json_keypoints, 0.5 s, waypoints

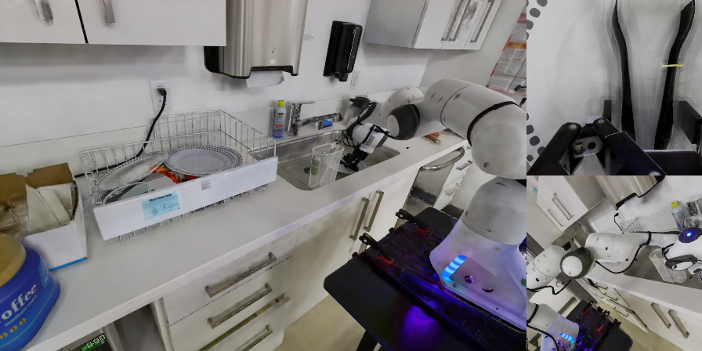R 657 -483 -109, 34 -6 -94, -18 -98 0, 65. Camera -29 684 532, 67 -54 -51, -59 -80 7
{"arm": {"points": [616.9, -476.0, 3.4, 664.9, -441.7, -109.3, 649.6, -524.9, -109.4]}}

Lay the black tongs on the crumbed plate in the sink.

{"arm": {"points": [577.6, -476.1, 98.1, 625.4, -441.6, -14.5, 609.9, -524.0, -15.1]}}
